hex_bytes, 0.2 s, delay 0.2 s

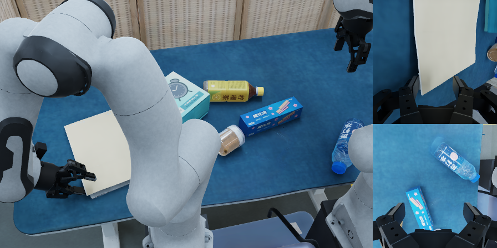R 430 753 860, -1 100 -3, 14 -3 -99, 85. L -283 1017 627, 72 66 22, 60 -74 30, 51. Camera 1060, 0 77 64, 100 0 0

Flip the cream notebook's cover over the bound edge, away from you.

80080080080080080000481484B8097197BB788666
